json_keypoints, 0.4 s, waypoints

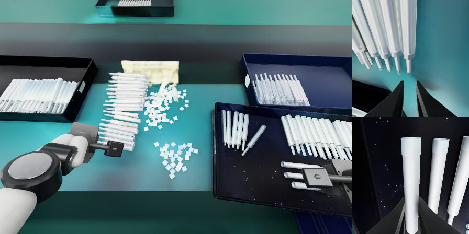R 414 -241 51, -2 -1 -100, 99 -13 -1, 15. L 560 441 43, 39 26 -88, -92 21 -34, 15. Camera 379 168 488, 52 -2 -85, -2 -100 1
{"right": {"points": [416.0, -240.2, 170.9, 397.0, -238.6, 51.2, 431.2, -243.1, 50.7]}, "left": {"points": [513.8, 410.0, 149.5, 544.4, 445.1, 37.5, 576.2, 437.8, 49.3]}}

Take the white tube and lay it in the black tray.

{"right": {"points": [416.2, -237.6, 169.9, 405.0, -236.9, 50.0, 424.8, -239.3, 49.8]}, "left": {"points": [513.8, 410.4, 148.0, 545.0, 444.4, 35.9, 576.4, 437.0, 47.6]}}
